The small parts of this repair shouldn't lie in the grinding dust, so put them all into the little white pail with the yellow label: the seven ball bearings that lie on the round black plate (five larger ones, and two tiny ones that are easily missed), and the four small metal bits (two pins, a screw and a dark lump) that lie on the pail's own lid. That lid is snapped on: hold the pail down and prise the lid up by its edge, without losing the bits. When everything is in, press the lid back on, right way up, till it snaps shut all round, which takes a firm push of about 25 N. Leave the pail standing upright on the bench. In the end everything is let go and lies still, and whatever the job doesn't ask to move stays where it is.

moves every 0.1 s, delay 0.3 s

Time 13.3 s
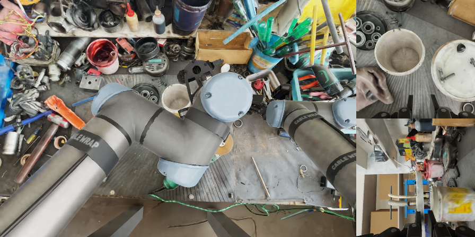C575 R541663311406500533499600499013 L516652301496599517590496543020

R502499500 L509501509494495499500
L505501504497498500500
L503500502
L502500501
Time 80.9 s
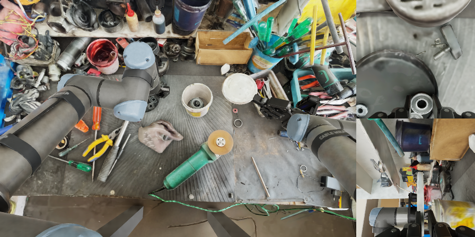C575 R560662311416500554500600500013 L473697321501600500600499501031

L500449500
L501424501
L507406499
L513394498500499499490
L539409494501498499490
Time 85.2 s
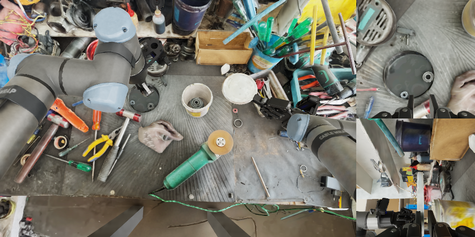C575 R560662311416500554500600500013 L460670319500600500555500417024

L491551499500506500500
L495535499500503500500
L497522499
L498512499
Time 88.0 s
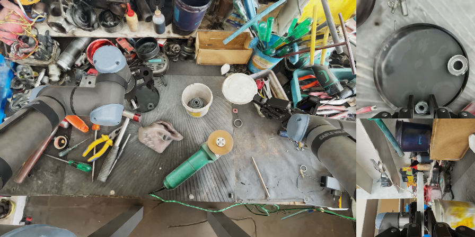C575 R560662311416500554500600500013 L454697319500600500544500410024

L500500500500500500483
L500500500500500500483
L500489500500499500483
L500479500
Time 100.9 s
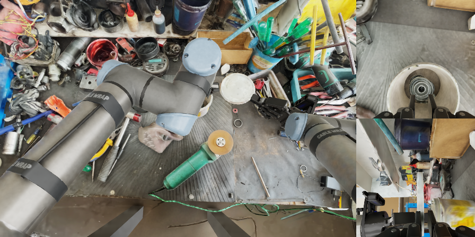C575 R556663311414501551500600499013 L511666315507598517600494494006

R436510502497481496490 L460485481511526501500
R443510501498483497490 L473492486507516500500
R449511501498484497490 L484497491504509500500
R461510501499488498490 L492499495502505500500
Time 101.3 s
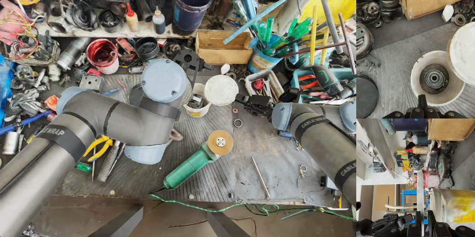C575 R542664312408504538503600497013 L500658310516594529590498456000

R470509500499490498490 L496500497
R480506500499494499490 L498501498
R488504500499496499490 L499501498
R493502500
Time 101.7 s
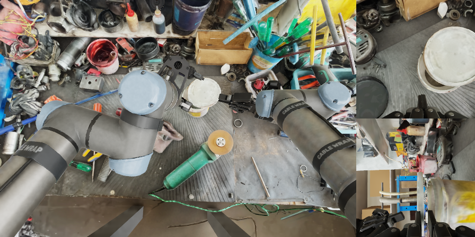C575 R530667312404507527506600496013 L496657308518593531586500449000

R497501500
hold
hold
hold
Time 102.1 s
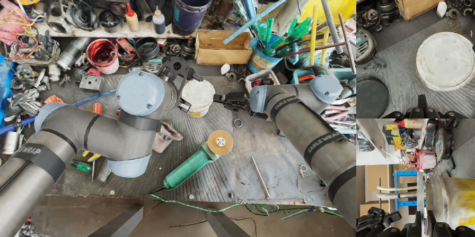C575 R528667312403508523507600496013 L496657308518593531586500449000

hold
hold
hold
R499500498501504500490
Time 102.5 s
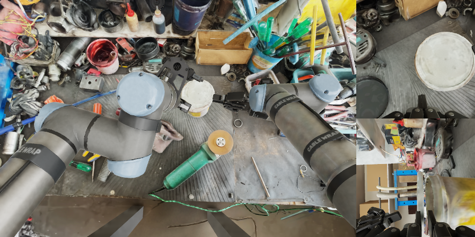C575 R527668312403508523507600496013 L496657307518593531586500449000

R498500497501508500490
R497501495501512499490
R497500495502514499490
R498504495501512499490
R499506496501508500490
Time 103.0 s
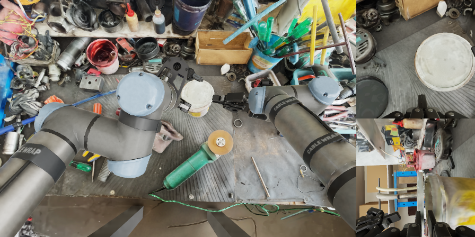C575 R527668312404508527507600496013 L496657307518593531586500449000

R501509497501505500490
R501510498
R501508499
R501506499
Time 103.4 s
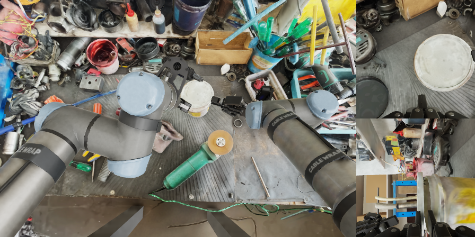C575 R526669311407508535508600496013 L496657307518593531586500449000

R501504499
R501502500
hold
hold
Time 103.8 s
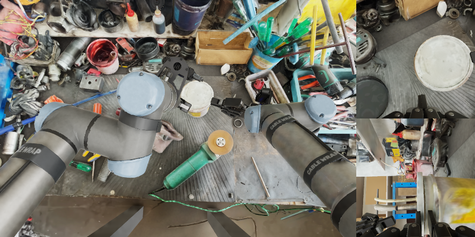C575 R527671310407508536507600497013 L496657307518593531586500449000

hold
R501500500500500500514
R501500500500500500509
R502500499500500500509
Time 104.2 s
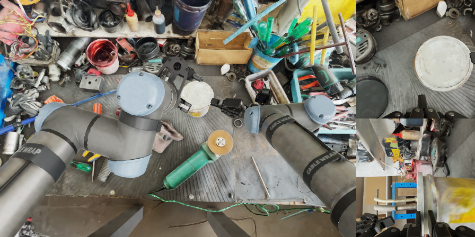C575 R527671310407508536507600497013 L496657307518593531586500449000

R502500499500500500509
R507499497500500500506
R512498495
R519497493499500499500
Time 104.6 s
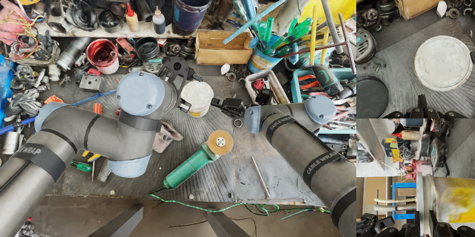C575 R527671310407508537507600496023 L496657307518593531586500449000

R524496491
R523496492499500499519
R520495493499500499519
R513496495500500499519
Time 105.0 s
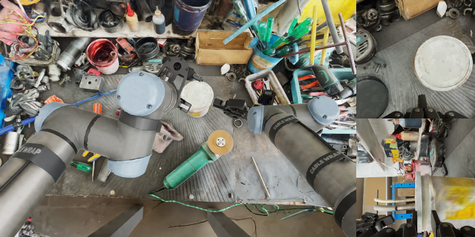C575 R530672309407509537508600495022 L496657307518593531586500449000

R508496497500500499519
R504497499500500500508
R502497500
R500497501
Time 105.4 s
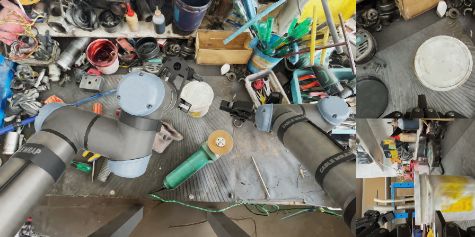C575 R535671307408510537509599494041 L496657307518593531586500449000

R500497501
R499497501
R499498501
hold
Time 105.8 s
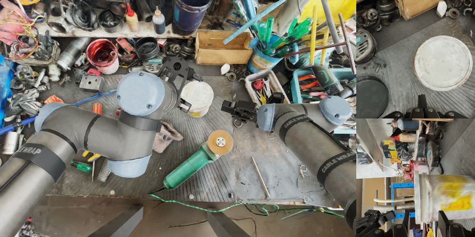C575 R536671307408510537509599494041 L496657307518593531586500449000

hold
hold
hold
L511503506
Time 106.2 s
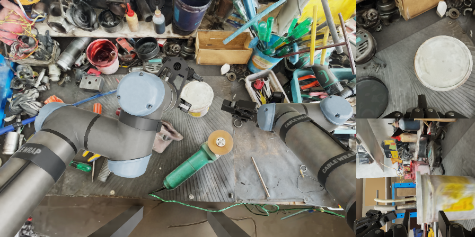C575 R535670307407510537508599494041 L496657307518593531586500449000

L522506511
L540512520
L554516527
L554522528
L551527526
L538530520
L527531515
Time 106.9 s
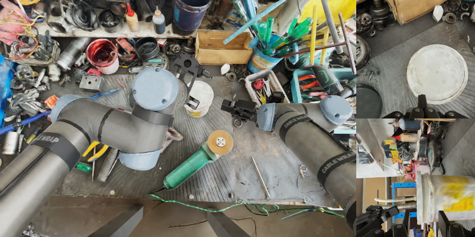C575 R535670307407510537508599494041 L505660312518593531586500449000

L516526510
L509520506
L505515504
L503512502
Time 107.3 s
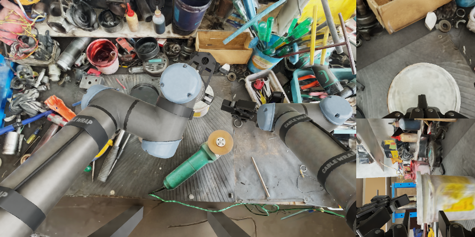C575 R535670307407510537508599494041 L514668317518593531586500449000

L502510501
L501510500
L500508499
L500507499
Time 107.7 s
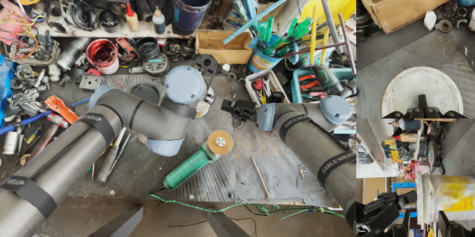C575 R535670307407510537508599494041 L515671318519593531586500449000

L500506498
L500506498
L500506498
L500506498
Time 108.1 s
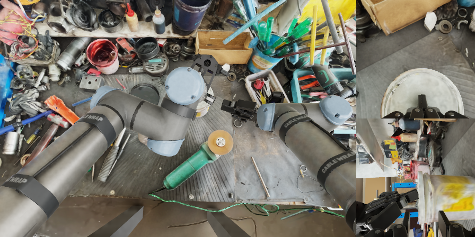C575 R535670307407510537508599494041 L515671318519593532586500449000

L500506498
L500506498
L500506498
L500506497
L500506497
L500506498
L500506498
L498495497
L496484495
L481474488498500501540
L467464481499500500540
L454461477500499500540
L445465471500499500540
L449472473500500500538
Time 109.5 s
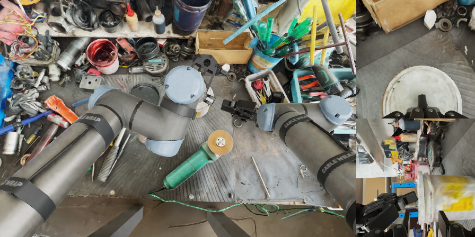C575 R535670307407510537508599494041 L513668316518593531586500449000

L455478476500500500524
L469486483500500500510
L481491490500500500509
L490495494
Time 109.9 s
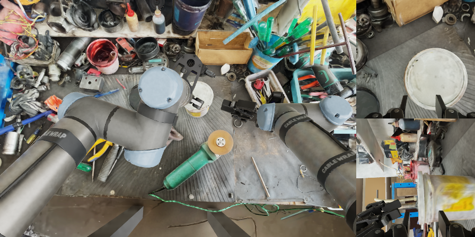C575 R535670307407510537508599494041 L501660310518593531586500449040

L495497497
L497499499
hold
hold
